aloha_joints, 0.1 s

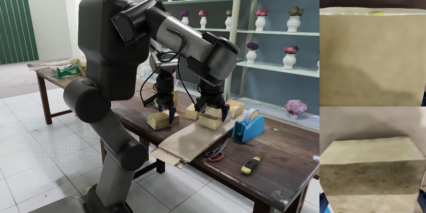R joints -33 -64 46 -116 133 -71 -44, 368 -227 80, 28 6 -96, -19 98 0, 100. L joints -81 19 -98 -99 -114 -67 -9, 239 -20 27, 1 1 -100, 10 100 1, 89. Camera -419 -903 514, 54 77 -36, 82 -57 0
[-1.419, 0.334, -1.702, -1.734, -1.995, -1.162, -0.166, 0.88, -0.572, -1.116, 0.807, -2.025, 2.326, -1.234, -0.769, 0.99]

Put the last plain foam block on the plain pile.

[-1.415, 0.338, -1.703, -1.738, -1.998, -1.155, -0.158, 0.47, -0.584, -1.125, 0.821, -2.025, 2.323, -1.226, -0.764, 1.00]
